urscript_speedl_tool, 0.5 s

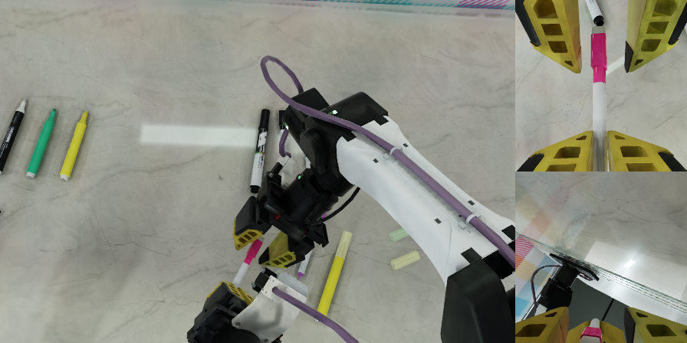R -3 663 135, -63 60 -49, 77 49 -40, 36. L -29 649 75, -7 69 72, 77 50 -40, 8. Camera 755, 0 94 35, 100 0 0

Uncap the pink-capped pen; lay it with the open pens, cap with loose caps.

speedl(in_tool([0.002, 0.000, -0.001, 0.00, 0.00, 0.00]), a=5) # right
rq_move(255) # right
speedl(in_tool([0.000, 0.001, -0.001, 0.00, 0.00, 0.00]), a=5) # left
rq_move(255) # left
